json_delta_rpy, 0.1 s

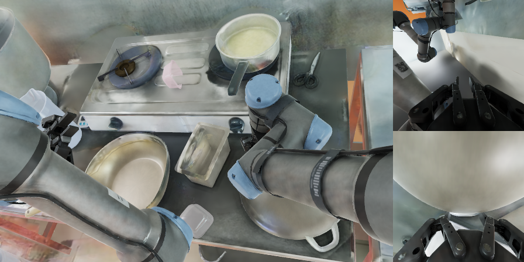R 492 94 26, 13 7 -99, -50 87 -1, 73. L 311 451 397, 38 -80 46, 86 49 14, 29. Camera 11 -23 843, 51 34 -79, 20 -94 -27

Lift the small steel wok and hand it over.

{"right": {"position": {"x": -7.5, "y": -1.8, "z": 32.1}, "rotation": {"roll": 3.3, "pitch": -5.4, "yaw": 0.0}, "grip": 0.37}, "left": {"grip": 0.34}}
